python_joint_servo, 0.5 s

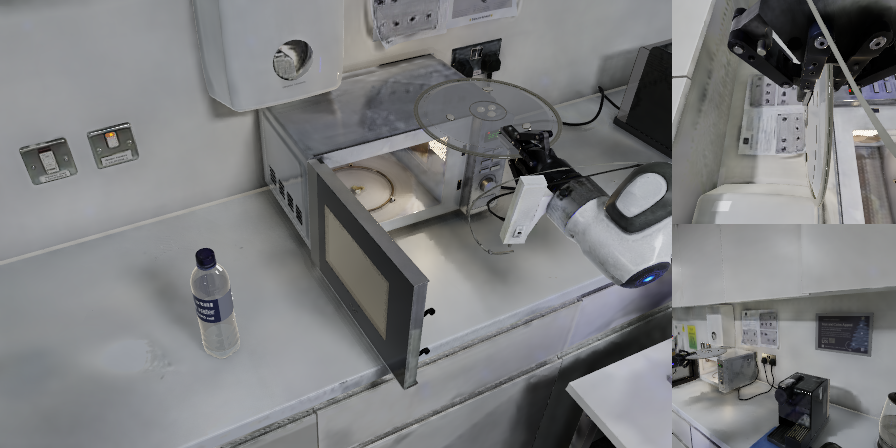R joints 53 -18 15 -150 -110 104 -132, 387 366 302, 99 3 14, 14 0 -99, 9. Camera -357 1013 877, 71 -31 -63, -40 -92 -1
arm.servo_j([0.924, -0.315, 0.256, -2.623, -1.926, 1.820, -2.298])
arm.gripper.move(0.009)

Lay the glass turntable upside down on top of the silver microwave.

arm.servo_j([0.832, -0.142, 0.139, -2.429, -2.068, 1.971, -2.276])
arm.gripper.move(0.000)
